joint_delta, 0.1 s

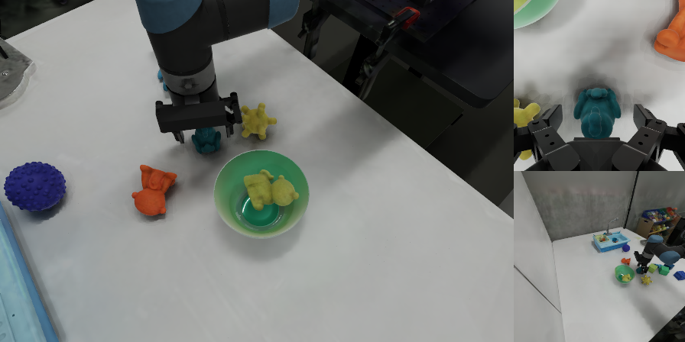R joints -197 -49 113 -153 -90 -74, 565 -30 35, -1 0 -100, 84 -54 -1, 82. Camera 713 280 533, -31 -33 -89, -75 66 1

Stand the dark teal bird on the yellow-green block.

R500500500500500500496
